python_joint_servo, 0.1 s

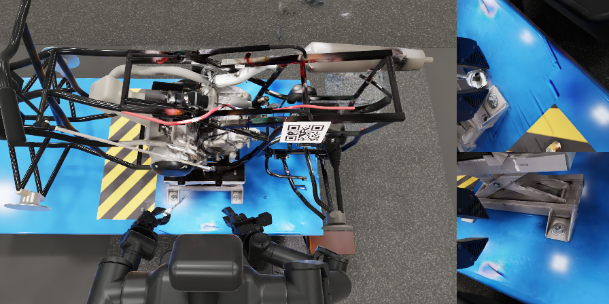R joints -6 -37 68 -108 -142 -42 -20, 284 -44 175, 41 40 -82, -86 -15 -50, 27. L joints 19 18 -6 -95 156 -28 37, 296 244 105, 37 -34 -86, 73 68 4, 28. Camera 70 -50 1626, 33 0 -94, 0 -100 0
right.servo_j([-0.102, -0.653, 1.189, -1.887, -2.481, -0.737, -0.356])
right.gripper.move(0.027)
left.servo_j([0.336, 0.321, -0.109, -1.654, 2.715, -0.491, 0.646])
left.gripper.move(0.028)

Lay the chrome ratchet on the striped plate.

right.servo_j([-0.096, -0.664, 1.183, -1.896, -2.483, -0.738, -0.358])
right.gripper.move(0.028)
left.servo_j([0.329, 0.276, 0.052, -1.609, 2.810, -0.554, 0.616])
left.gripper.move(0.000)
